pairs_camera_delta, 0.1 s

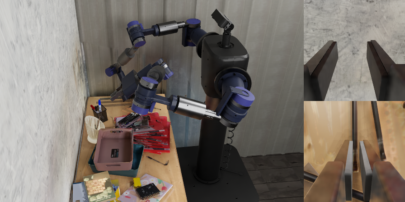R -112 38 2273, 40 88 27, -56 47 -68, 6. L -209 -22 1704, -78 56 26, 13 56 -82, 28. Camera 1333, 0 -83 -56

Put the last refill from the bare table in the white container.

R: position x=-4 y=-33 z=-21 rotation rx=-0.2 ry=-0.2 rz=+0.2 grip=-6 | L: position x=+1 y=+2 z=+3 rotation rx=-0.3 ry=+0.4 rz=-0.1 grip=-1
